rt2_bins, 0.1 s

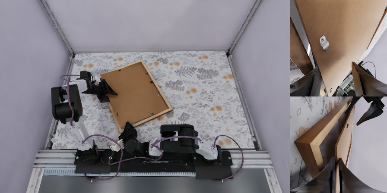R 174 142 40, 77 59 -24, 26 6 96, 7. L 357 236 42, 28 -66 -70, 35 -61 71, 51. Camera -158 19 959, 49 2 -87, 1 -100 -2

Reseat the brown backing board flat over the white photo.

0 128 128 126 128 128 127 246 128 128 128 128 128 128 105
